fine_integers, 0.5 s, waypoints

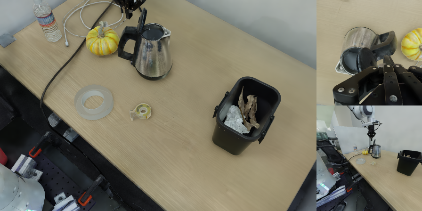R 570 48 252, 0 0 -100, -20 98 0, 0. Camera 122 -419 805, 40 32 -86, 62 -78 0
56958,4838,25234,-3103,31220,23,0

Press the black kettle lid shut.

61173,-18,22842,-3104,31247,39,0
